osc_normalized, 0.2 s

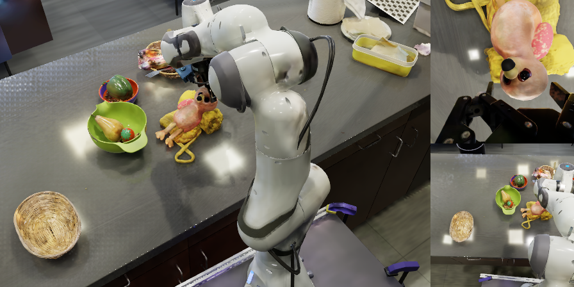R 558 -123 121, -3 -8 -100, 100 -6 -3, 88. Camera -443 454 1118, 58 -35 -73, -52 -85 0

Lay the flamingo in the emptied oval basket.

[0.000, -0.006, -0.042, -0.008, -0.005, -0.007, -1.00]
